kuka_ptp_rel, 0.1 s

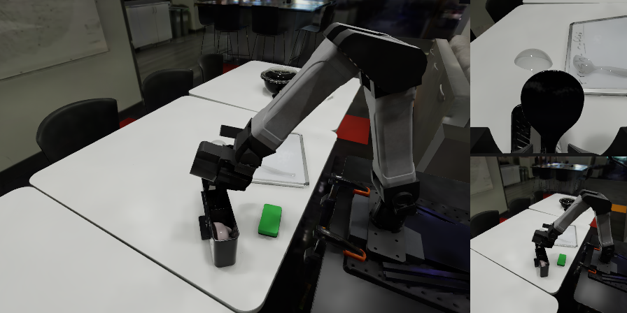R joints 22 112 59 -17 57 82, 396 33 136, 49 -70 -51, -87 -44 -23, 42. Camera 152 490 591, 34 -74 -58, -90 -43 1

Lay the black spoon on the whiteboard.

PTP_REL {A1 0.03, A2 -0.04, A3 -0.10, A4 0.08, A5 0.01, A6 0.00}
GRIP(42.1)
